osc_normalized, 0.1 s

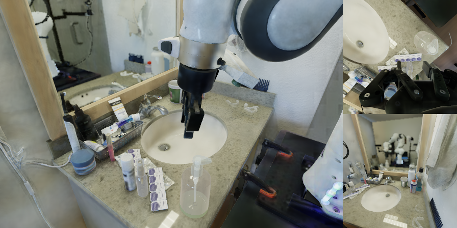R 336 238 227, 13 -2 -99, -67 73 -10, 54. Camera 110 572 500, 55 -67 -51, -77 -64 0

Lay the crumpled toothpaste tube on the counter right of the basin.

[0.167, -0.054, -0.012, -0.042, -0.007, 0.043, -0.23]
